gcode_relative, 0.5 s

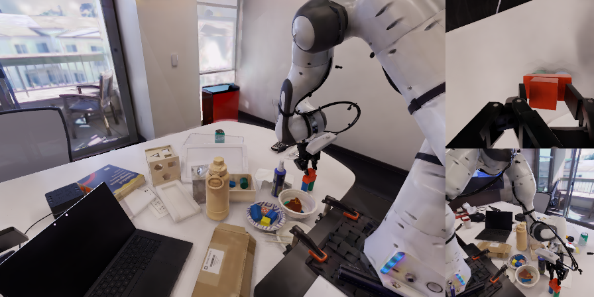R 376 -322 115, -27 -23 -93, 21 93 -29, 46. Camera 44 530 667, 65 -60 -48, -67 -74 1

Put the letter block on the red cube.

G91 G1 X2.2 Y5.3 Z22.6 A0.2 B-0.2 C0.2 S46.2
